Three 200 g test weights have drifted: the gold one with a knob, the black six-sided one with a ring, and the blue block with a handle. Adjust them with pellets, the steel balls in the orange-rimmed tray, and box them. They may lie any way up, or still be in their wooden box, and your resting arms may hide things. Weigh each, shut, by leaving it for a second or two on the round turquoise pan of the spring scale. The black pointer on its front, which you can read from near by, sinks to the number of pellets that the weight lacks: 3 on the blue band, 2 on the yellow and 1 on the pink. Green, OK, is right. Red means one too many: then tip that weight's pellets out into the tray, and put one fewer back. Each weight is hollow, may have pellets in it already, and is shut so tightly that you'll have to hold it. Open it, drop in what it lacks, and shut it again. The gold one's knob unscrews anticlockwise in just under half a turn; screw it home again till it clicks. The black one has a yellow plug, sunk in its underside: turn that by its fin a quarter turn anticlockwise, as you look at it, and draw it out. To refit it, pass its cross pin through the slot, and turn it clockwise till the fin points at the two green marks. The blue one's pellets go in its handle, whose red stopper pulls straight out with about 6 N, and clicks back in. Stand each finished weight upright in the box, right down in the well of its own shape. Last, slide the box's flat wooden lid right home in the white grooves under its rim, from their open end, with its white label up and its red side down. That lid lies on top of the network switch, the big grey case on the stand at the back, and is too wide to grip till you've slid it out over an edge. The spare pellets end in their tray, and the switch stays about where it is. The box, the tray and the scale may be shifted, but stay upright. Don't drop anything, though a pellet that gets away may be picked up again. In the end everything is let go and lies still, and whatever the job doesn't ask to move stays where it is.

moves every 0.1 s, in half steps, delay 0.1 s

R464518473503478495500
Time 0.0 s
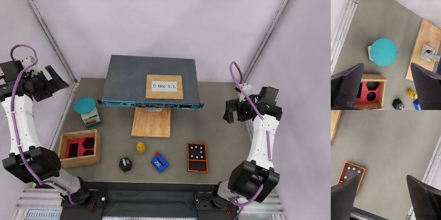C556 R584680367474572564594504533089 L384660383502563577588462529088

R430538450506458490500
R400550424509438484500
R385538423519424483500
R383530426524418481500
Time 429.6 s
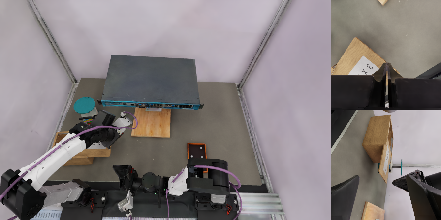C556 R453708304403518518486403519087 L443710343520591538568515428002

R635506570448550478500 L509548537507514513500
R633514585445554472500 L506542526509510505500
R626524599440558464500 L502534513508506502500
R618538604436560458500 L500526504503504502500
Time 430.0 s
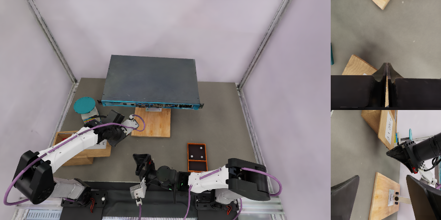C556 R473703315411528535490411544087 L445718348515592536561520423002

R607534608436562455500 L500514504
R599518605436562458500 L500508504
R593512588441556465500 L499508502
R586512573447548473500 L498510499
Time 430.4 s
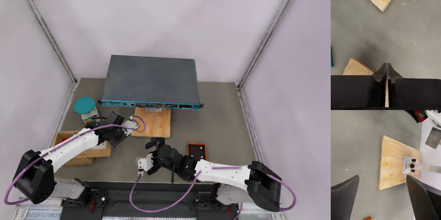C556 R489705335433553552496427569087 L445720349516591538561521423002

R568520547455536478500 L497510496
R552518529463524484500 L497508496
R525508512476512494500 L497504496
R508498502485504498500
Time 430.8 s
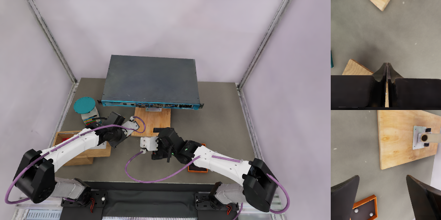C556 R501707345452570553506442581087 L445721348515592537560521423002

R494490499492500502500
R488486500495498504500
R485482503497498505500
R484480505499496506500
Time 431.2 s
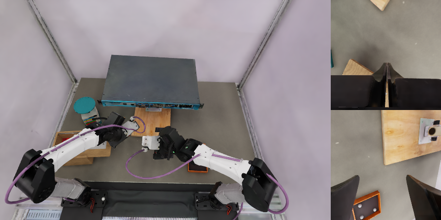C556 R503709344454573551506446584087 L445721348515592537560521423002

R485482506
R491490504
R499498502
hold
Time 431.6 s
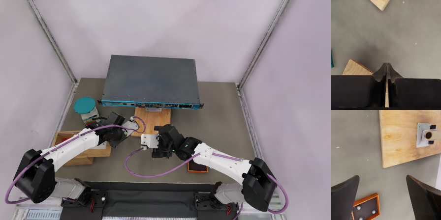C556 R501706345451572550507446584087 L445721348515592537560521423002

hold
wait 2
L492502493
L485506490
L475506488
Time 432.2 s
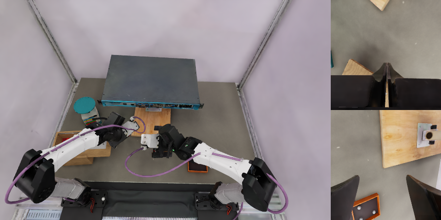C556 R501707345451572549507447584087 L445721348515592537560521423002

L470498492
L463488500
L455486503505500496500
L445492499
